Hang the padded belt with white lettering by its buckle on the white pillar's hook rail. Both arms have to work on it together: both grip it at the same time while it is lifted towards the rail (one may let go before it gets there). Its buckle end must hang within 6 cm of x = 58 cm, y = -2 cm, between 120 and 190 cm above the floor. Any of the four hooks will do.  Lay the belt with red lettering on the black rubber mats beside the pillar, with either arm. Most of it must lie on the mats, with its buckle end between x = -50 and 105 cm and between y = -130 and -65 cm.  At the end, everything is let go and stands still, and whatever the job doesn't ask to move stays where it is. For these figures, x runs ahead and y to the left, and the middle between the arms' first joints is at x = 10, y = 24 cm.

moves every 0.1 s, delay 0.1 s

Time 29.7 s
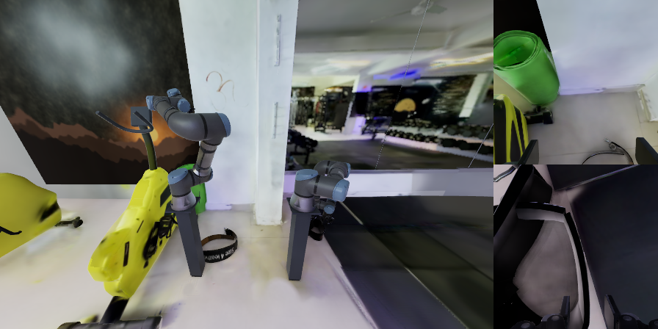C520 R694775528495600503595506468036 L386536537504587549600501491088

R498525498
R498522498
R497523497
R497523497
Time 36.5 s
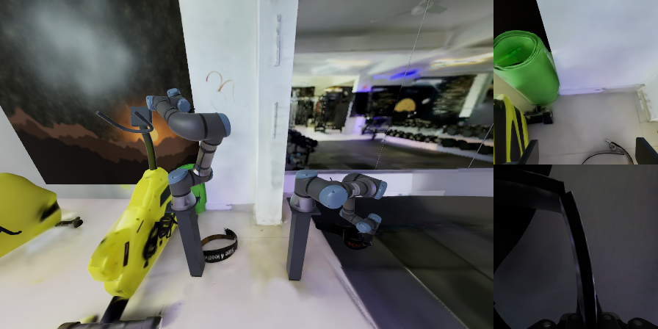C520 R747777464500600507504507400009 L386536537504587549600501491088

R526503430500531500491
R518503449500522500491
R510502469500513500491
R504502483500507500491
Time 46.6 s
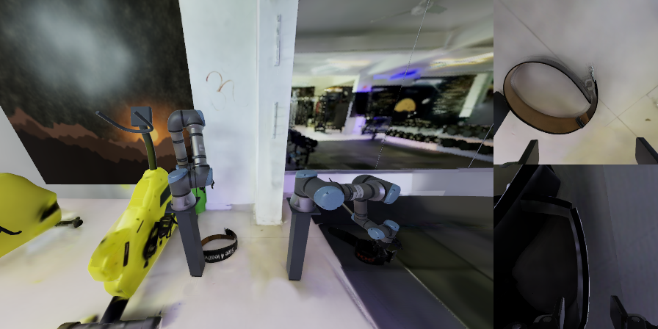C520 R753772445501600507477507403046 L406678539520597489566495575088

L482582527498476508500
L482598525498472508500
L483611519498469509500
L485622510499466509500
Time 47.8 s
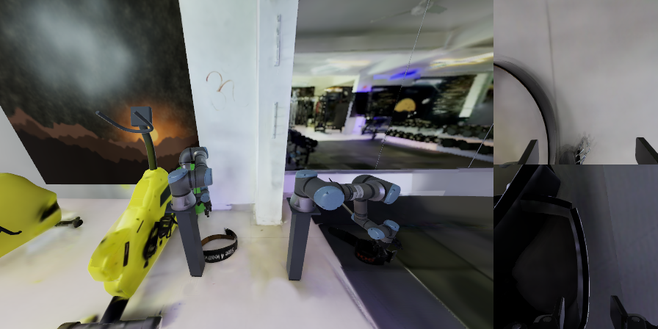C520 R753772445501600507477507403046 L399753538506600497499503600088

L512589435502472506500
L512574439502476505500
L511557447502480504500
L509540460501486503500
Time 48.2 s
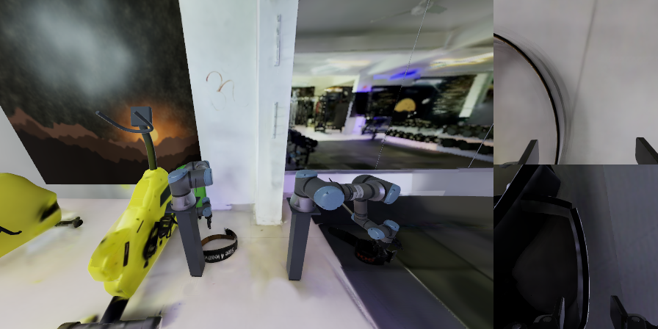C520 R753772445501600507477507403046 L402774523502600499477501597088

L506525473501491502500
L503514484500495502500
L502507492
L500503496
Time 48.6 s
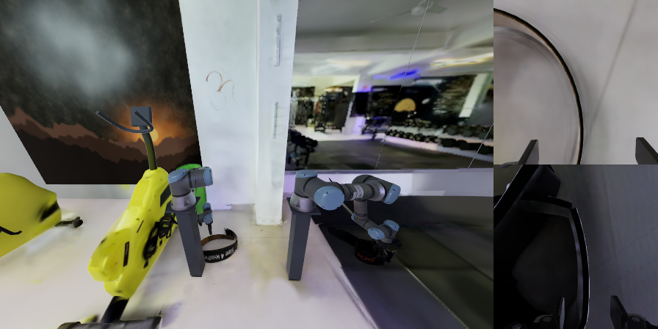C520 R753772445501600507477507403046 L403780517500600500470500595088

L500501498
hold
hold
hold
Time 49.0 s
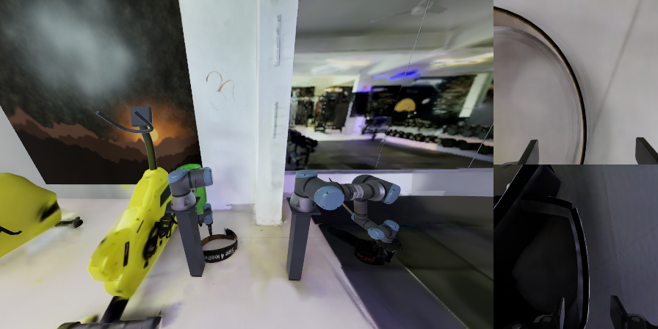C520 R753772445501600507477507403046 L403781516499600500469500595088

hold
R499500505500499500500
R493502517500495500500
R484505537500490500500
R472508560500483500500
R457511584500476500500
R440514604499469500500
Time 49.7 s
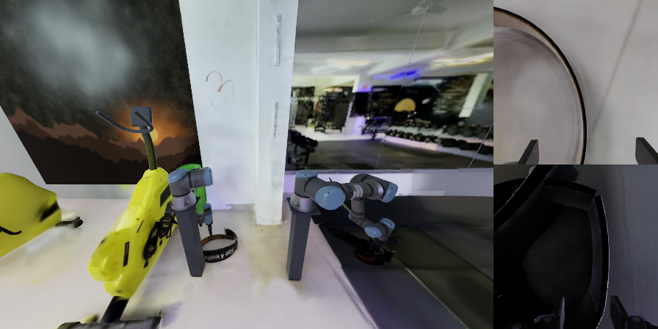C520 R749773455501600507487507401046 L403781516499600500469500595088

R448512585499474500500
R433512596499470500500
R416513604499465500500
R429510584500471500500
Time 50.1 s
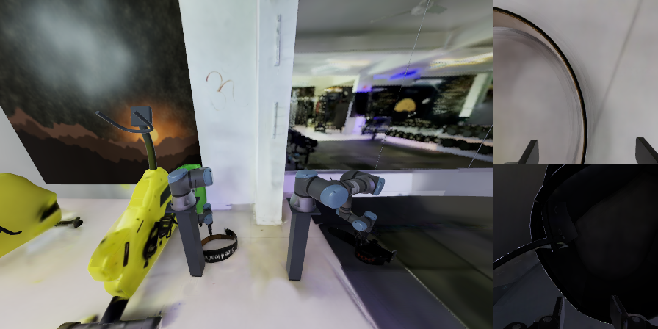C520 R735776479499600506511506401046 L403781516500600500469500595088

R410511594500464500500
R391511598500458499500
R408509578500466499500
R387508582499459499500
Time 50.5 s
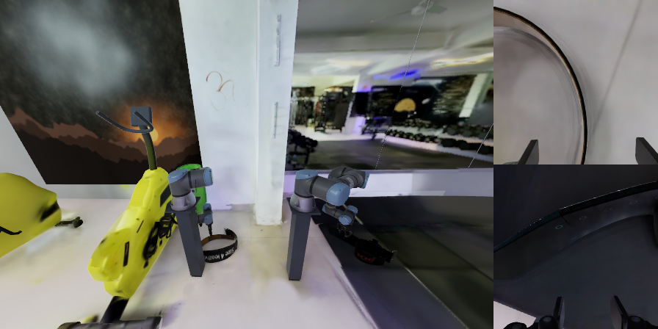C520 R713779502498600506541506409046 L403781516500600500469500595088

R415506557499470500500
R392505561499462500500
R370504560499455500500
R391503547499463500500
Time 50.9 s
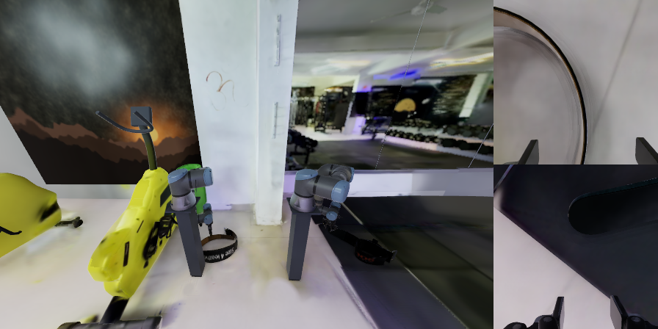C520 R689780519497600504566505425046 L403781516500600500469500595088

R373501543500456499500
R361498535500452499500
R387498524500461499500
R375495516500456499500
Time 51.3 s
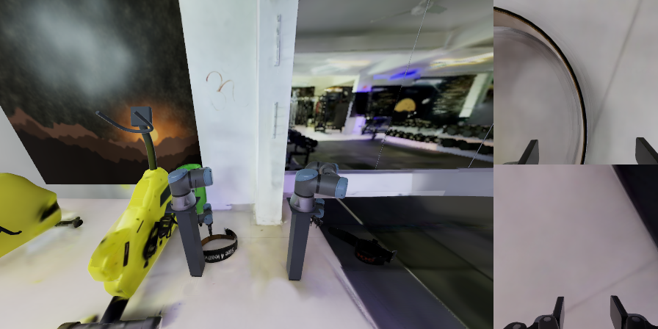C520 R658780530496600503589505455046 L403781516500600500469500595088

R370493506499452499500
R396493501499461499500
R390491493499457499500
R389488484500455500500
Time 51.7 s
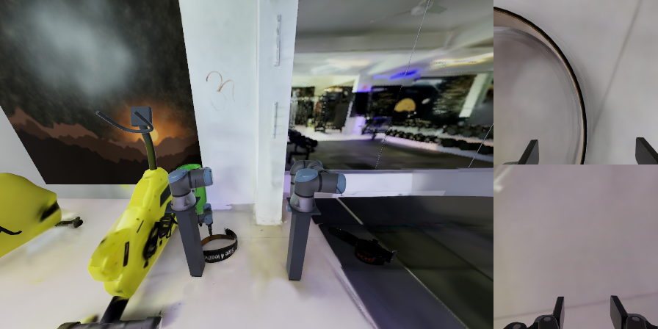C520 R633779532496600501599504484046 L403781516500600500469500595088

R385485475500451500500
R386482468500450500500
R395481462500451499500
R408480460500454499500
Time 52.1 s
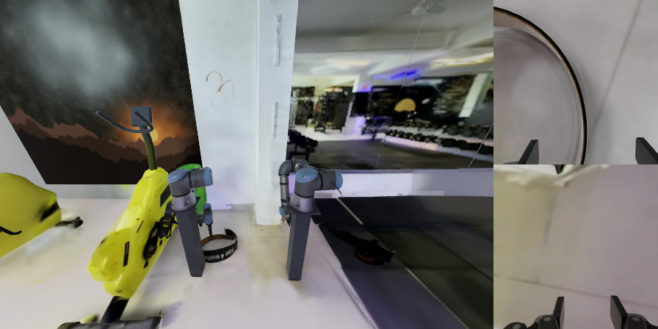C520 R603775527496600500596504528046 L403781516500600500469500595088

R422481461500459499500
R438483464500465499500
R453486470500472500500
R467490477499480500500
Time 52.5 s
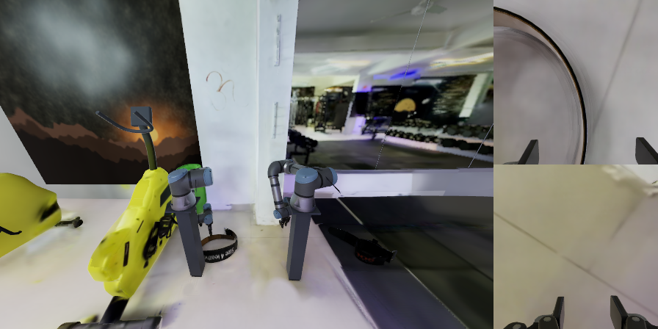C520 R584770519497600499581503558046 L403781516500600500469500595088

R480493485499487500500
R489496491499493500500
R494498495500496500500
R497499498
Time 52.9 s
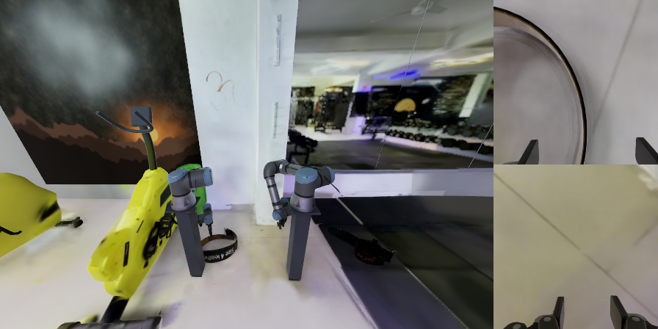C520 R580769515497600498575503566046 L403781516500600500469500595088

R498499499
hold
hold
hold
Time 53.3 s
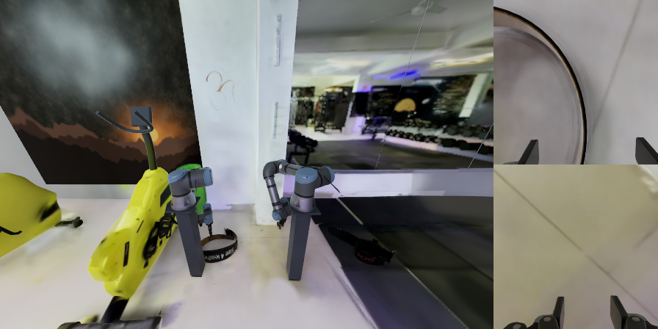C520 R579769515497600498574503567046 L403781516500600500469500595088

hold
R495503504
R478511515500499500500
R450522531500497499500
R414533548500494499500
R374539560500492499500
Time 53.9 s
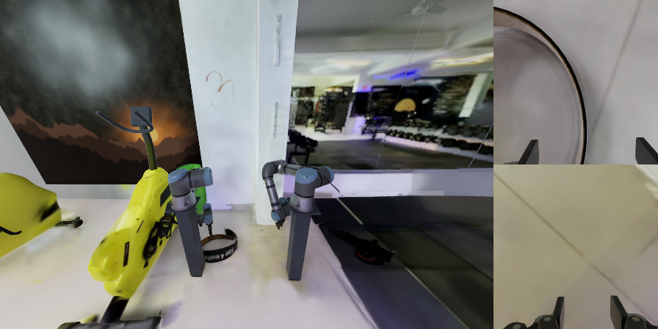C520 R572772519498600498573503568046 L403781516500600500469500595088

R391532549500493499500
R361530548501492499500
R394520533501494499500
R361518530501493499500
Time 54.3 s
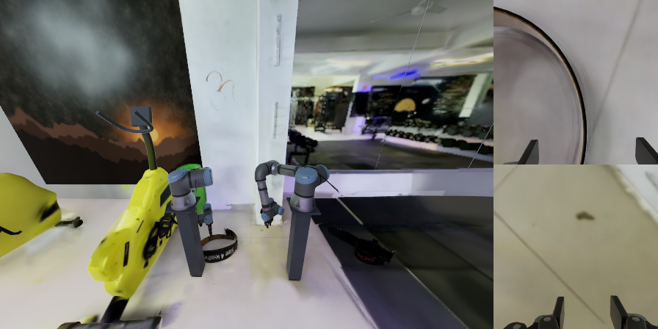C520 R543780532499600498568502573046 L403781516500600500469500595088

R392512520501495499500
R357509514501493499500
R388505508500495500500
R357500498500493500500
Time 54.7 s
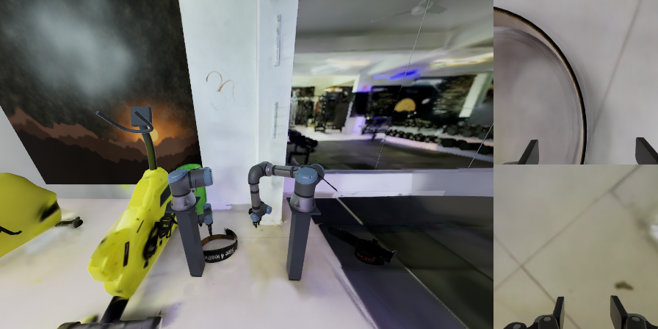C520 R513784537500600499564501576046 L403781516500600500469500595088

R390498496500495500500
R367493485501494500500
R399493486501495500500
R386489476501495500500
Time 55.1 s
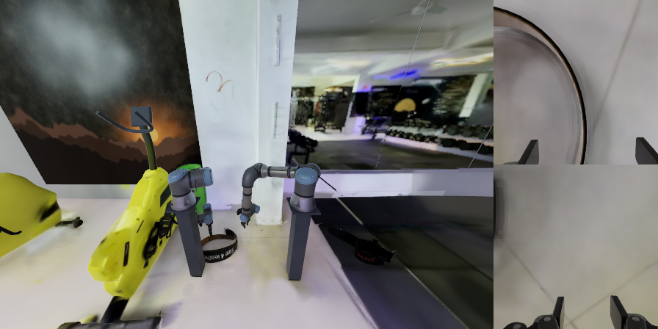C520 R484783536500600499561501580046 L403781516500600500469500595088

R389486471501495500500
R404486472500495500500
R430489478500497500500
R457493486
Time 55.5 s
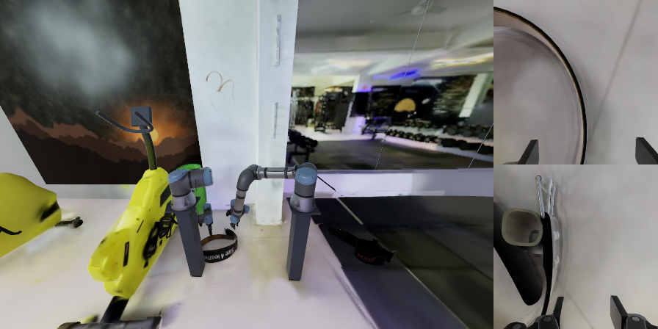C520 R460780530500600500557500582046 L403781516500600500469500595088

R477496492
R488497496
R494498499
R497499500
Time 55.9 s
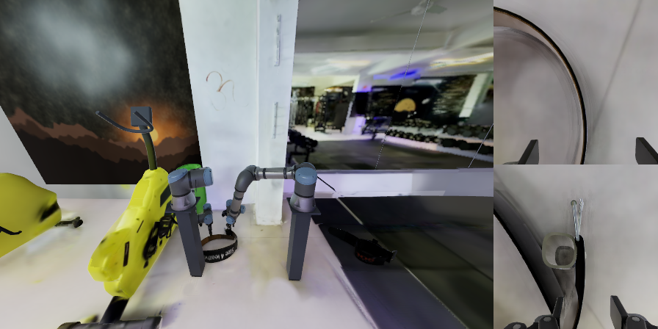C520 R454779528500600500557500582046 L403781516500600500469500595088

hold
hold
hold
hold
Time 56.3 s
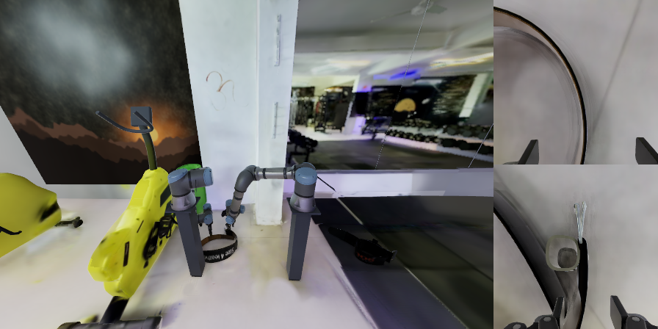C520 R454779528500600500557500582046 L403781516500600500469500595088

hold
R501506500500500500488 L501506501500500500460
R499512499500501500488 L502512501500500499460
R499518498501501500488 L503518500500499499460
R498520498 L504520500
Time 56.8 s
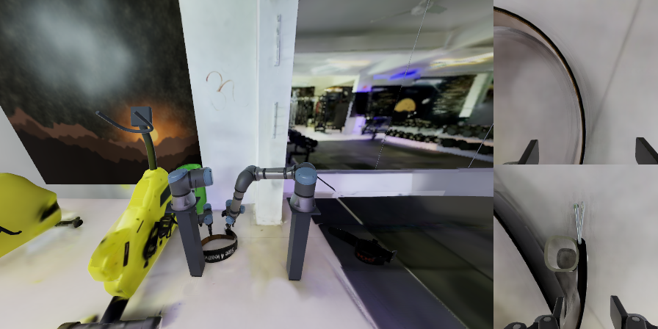C520 R454781528500600500557500582040 L403782517500600500469500595072

R498522498500501499494 L504522500500499499472
R499523498 L503523500500500500488
R499524498 L503524499
R499524498 L502524499
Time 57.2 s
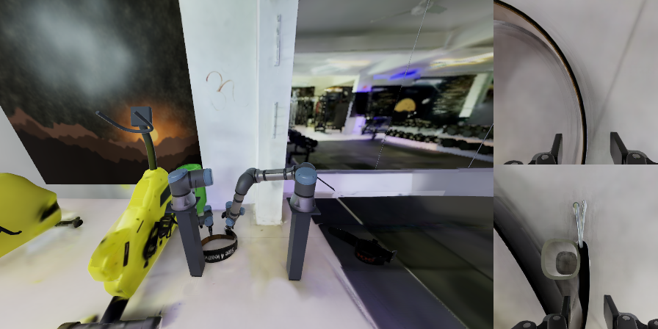C520 R453785528500600500558500582034 L404787517500600500468500595046

R500524498 L502524499
R500524498 L501524499
R500525499 L501524499
R500524499 L501523499
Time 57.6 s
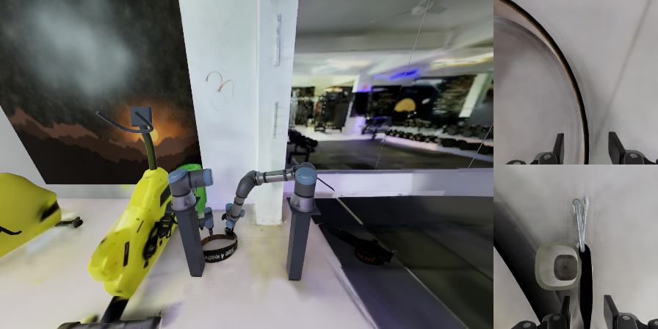C520 R453791528500600500558500582034 L404793517500600500469500595044

R500522499 L501522499
R500520499 L501520499
R500517499 L501517499
R501514499 L501514499
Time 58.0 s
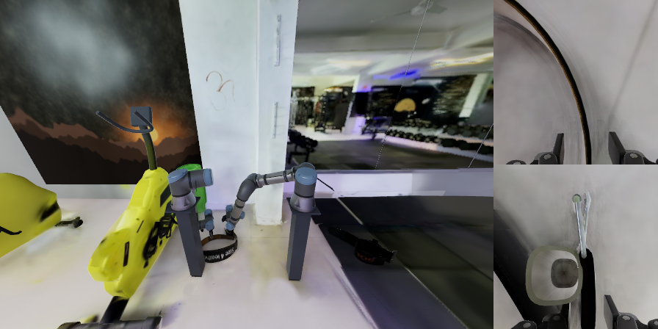C520 R453796528500600500558500582034 L404798517500600500469500595044

R501510499 L501509499
R501507499 L500506499
R500504499 L500503499
R500502499 L500502499
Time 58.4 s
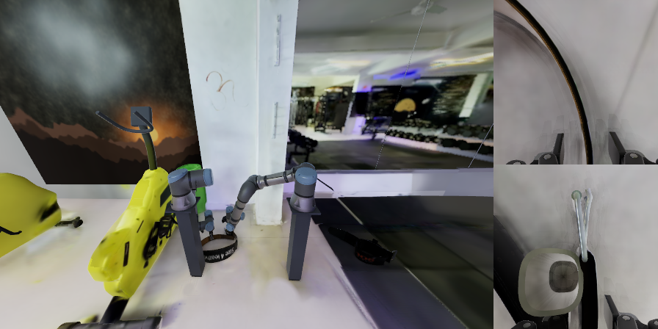C520 R453798528500600500558500582034 L404800517500600500469500595044

R500501499500500500466 L500501499500500500460
R500501499500500500466 L500500499500500500460
R501500499500500500466 L500500499500500500460
L500499500
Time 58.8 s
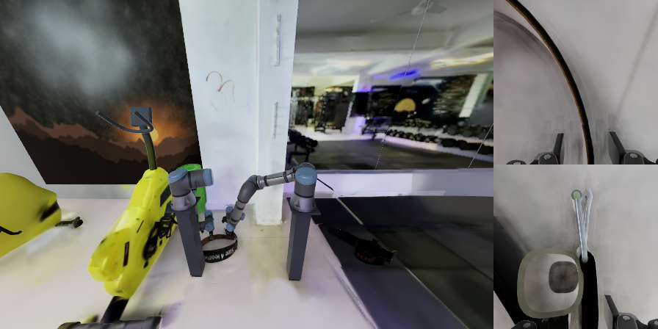C520 R453799528501600500558500582025 L404801517500600500469500595030

R500499499500500500475 L500499500500500500471
R500499499500500500491 L501499500500500500487
R500499499500500500491 L501499500500500500492
R500499499500500500491 L501498501500500500492
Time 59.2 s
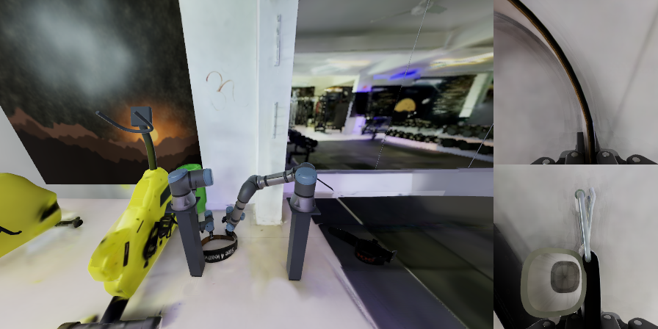C520 R453799528500600500558500582009 L404800516500600500469500595008

R500493500 L500493501501500500492
R500487500 L500487502
R500481500 L500481502
R500477500 L500478502
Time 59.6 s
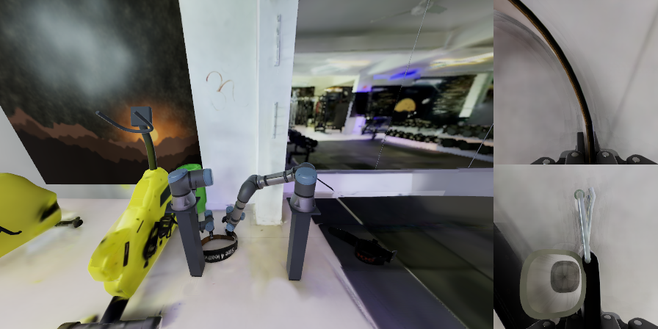C520 R453797527500600500558500582009 L404799516500600500469500595008

R499475501 L500476501
R499474501 L500476501
R499477501 L500480500
R499477501 L500480501
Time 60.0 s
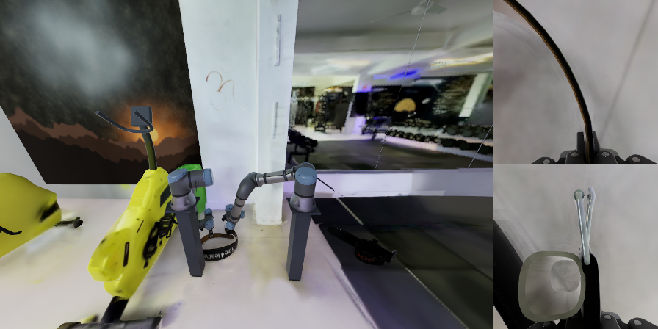C520 R454792527500600500558500582009 L404793516500600500469499595008

R500477502 L501479501
R500475502 L501478502
R500474503 L502477502
R501474503 L503476502
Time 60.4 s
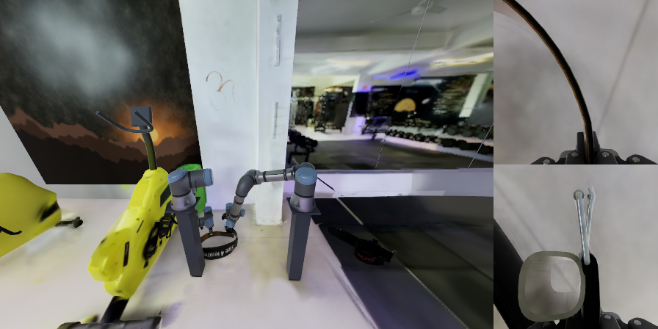C520 R454787527500600500558500582009 L404788517500600501469499595008

R501473504 L503476502
R501475504 L503477502
R501481503 L502483502
R500487503 L501489501
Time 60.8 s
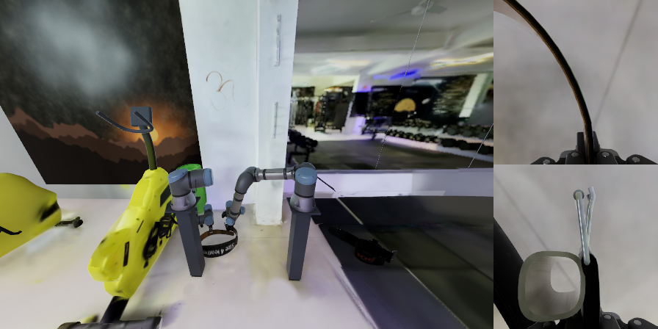C520 R454781528500600500558500582009 L405782517500600501469499595008

R500492502 L501494501
R499495502 L500497501
R499496502
R499497502
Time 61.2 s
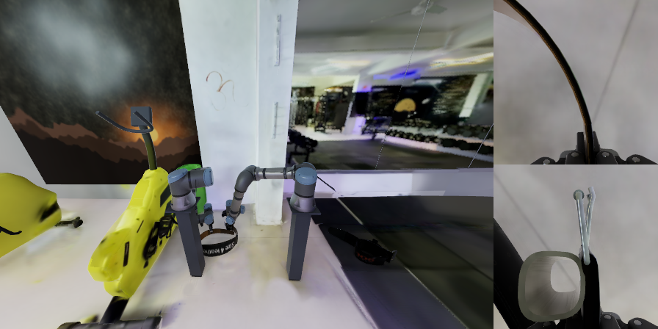C520 R454780528500600500558500582009 L405781517500600501469499595008

R499497501
R499498501
R499498501
hold
hold
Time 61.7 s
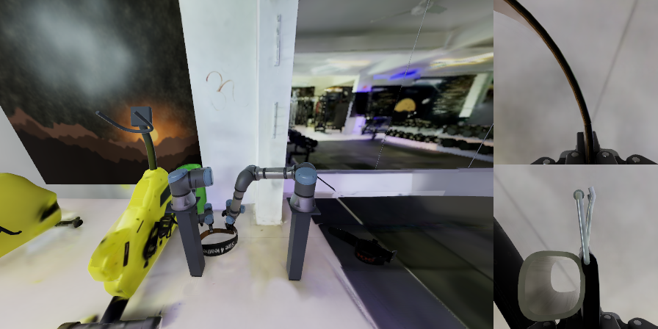C520 R454779528500600500558500582009 L405780518500600501469499595008

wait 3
R501495501 L502495501
R502489502 L503489502
R503484503 L505483502
R504480504 L506479503499500500493
R505478504501501500491 L506477504
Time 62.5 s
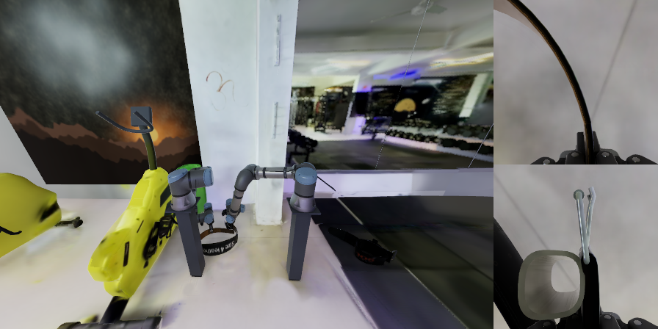C520 R455776529500600500558500582009 L406778518500600500469500595008

R505477504 L506476504
R505477504 L506476504
R506477505 L507477504
R507477505 L507477505
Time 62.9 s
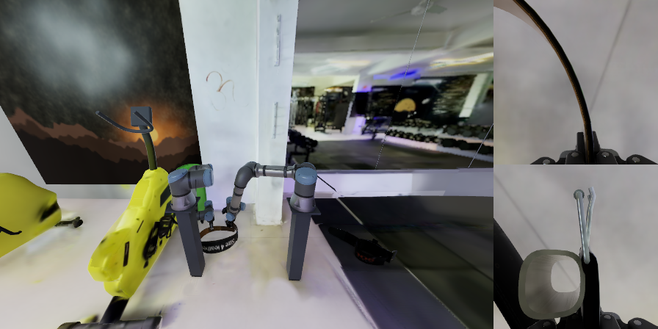C520 R456770530500600500558499581009 L407772519500600500469500595008

R508478505 L508477506
R509478506 L508477506
R509478506 L508477506
R509478506 L509477506
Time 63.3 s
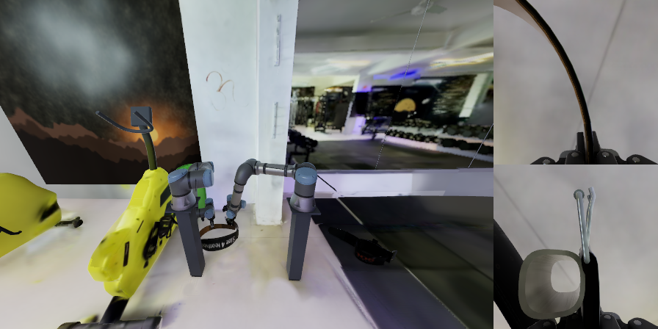C520 R458765531500600501559499581009 L409767520500600500469500595008

R509478506 L509477506
R508481505 L507480505
R508481505 L508480506
R508481506 L508480506
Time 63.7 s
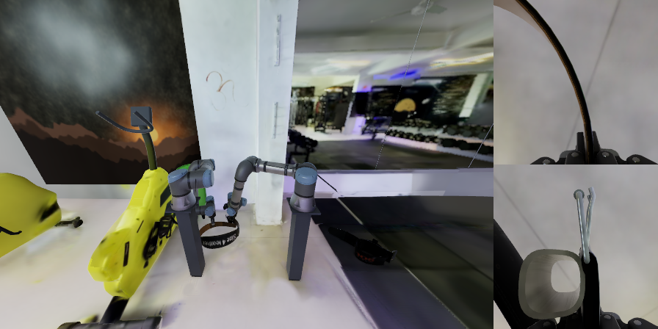C520 R459760533500600501559499581009 L411762522500600500469500595008

R509480506 L509479507
R510480507 L509478507
R510479507 L509478507
R510479507 L510478507
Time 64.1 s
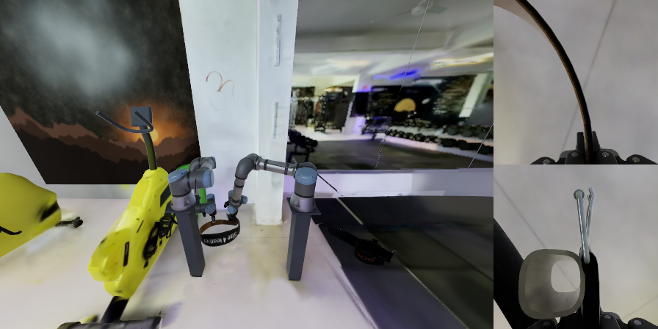C520 R462755534500600501559499581009 L413757523500600500469500595008

R510479507 L510478507
R510481507 L509479507
R510481507 L509479507
R510481507 L510479507
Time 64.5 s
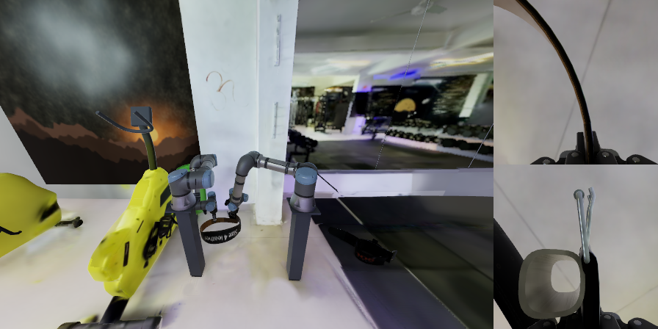C520 R464750536500600501559499581009 L415752525500600500469500595008

R511480507 L510479507
R511480507 L511479508
R511480507 L511479508
R511479507 L511478508
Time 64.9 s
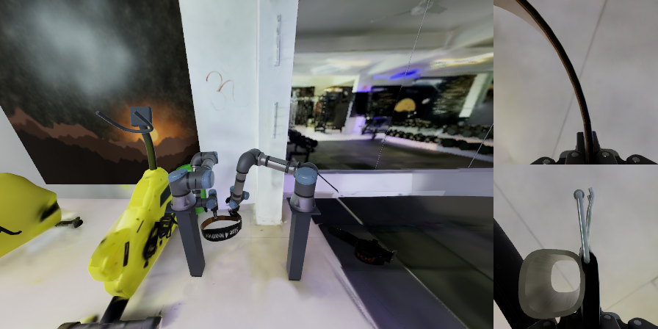C520 R466745538500600501559499581009 L418747527500600500469500595008

R511479507 L511478508
R511480507 L510479507
R511480507 L510479507
R511480507 L510479508
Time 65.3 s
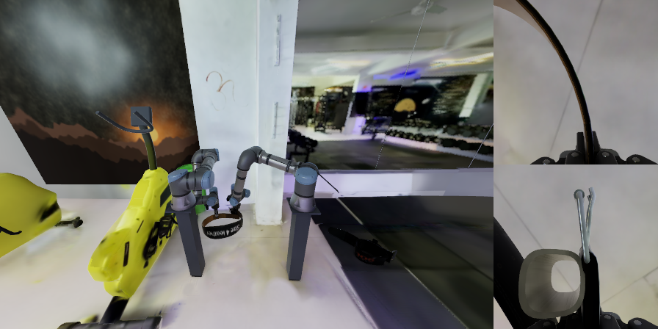C520 R469740539500600501559499581009 L420742529500600500469500595008

R511480508 L511479508
R512480508 L511478508
R512480508 L511478508
R512479507 L511478508
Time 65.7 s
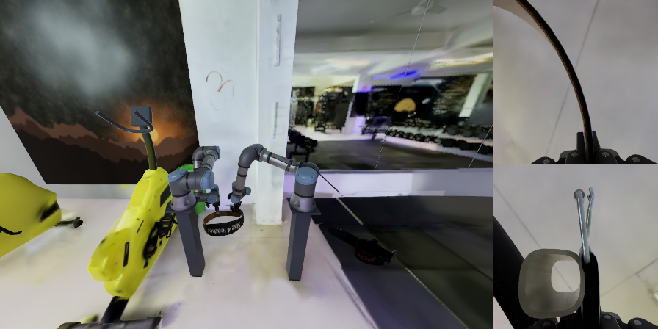C520 R471735541500600501559499581009 L423737531500600500469500595008

R512479507 L511478508
R512480507 L511479507
R511480507 L511479507
R511480507 L511479507
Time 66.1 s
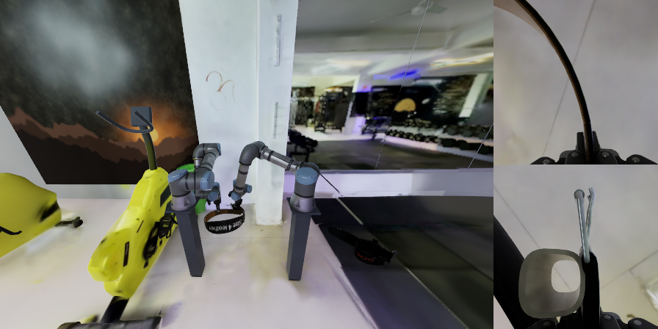C520 R474730543500600501559499581009 L425732533500600500469500595008

R511480507 L511478507
R511479507 L511478508
R511479507 L511478508
R511479507 L511478508
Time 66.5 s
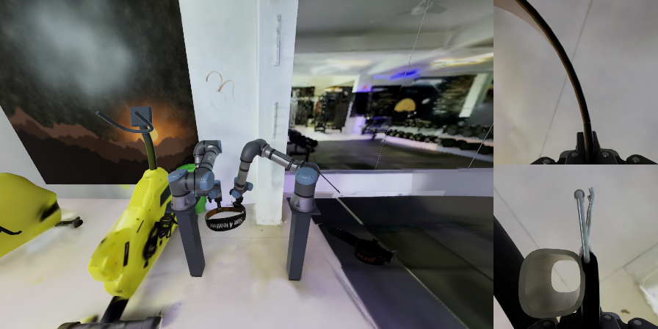C520 R476726545500600501559499581009 L427728534500600500469500595008

R511479507 L511478508
R511480507 L510479507
R510480507 L510479507
R510480507 L510479506
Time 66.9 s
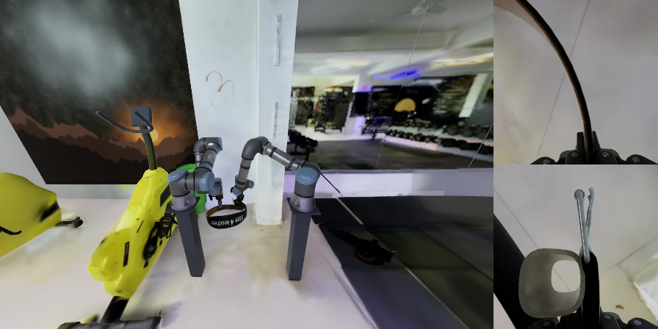C520 R479720547500600501559499581009 L430722537500600500469500595008

R510480506 L510478506
R510479506 L510478506
R510479506 L510477506
R510479506 L510477507
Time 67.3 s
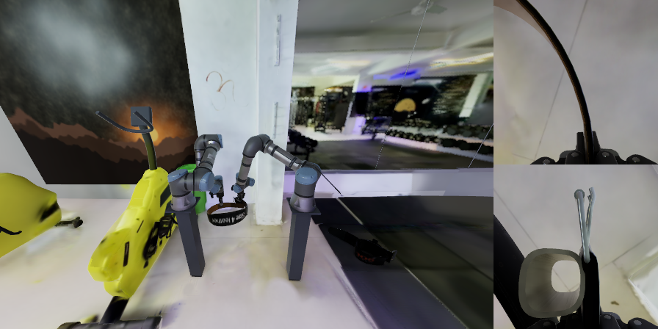C520 R481716548500600501559499581009 L432718538500600500469500595008

R510479506 L510477507
R510481506 L509480506
R507487504 L506485504
R505492502 L504490502
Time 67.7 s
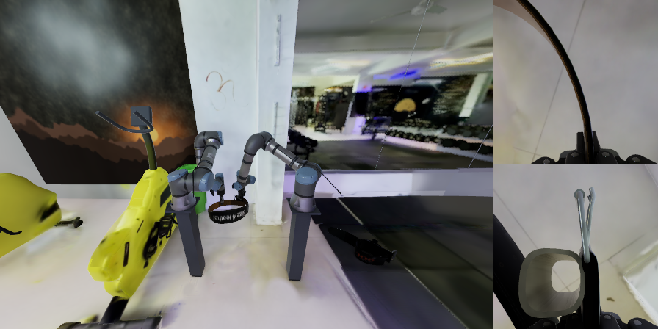C520 R483710550500600501559499581009 L435712540500600500469500595008

R503496501 L502494501
R502498500 L502497500
L501498500
hold
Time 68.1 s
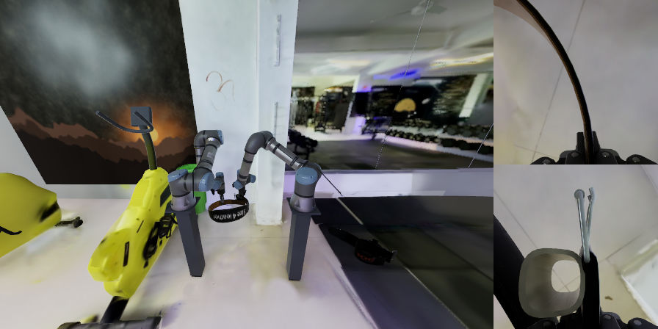C520 R483709551500600501559499581009 L435711540500600500469500595008

hold
R502501499
R501501499
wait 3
L500500501500500500540
L500500501500500500540
L500500500500500500540
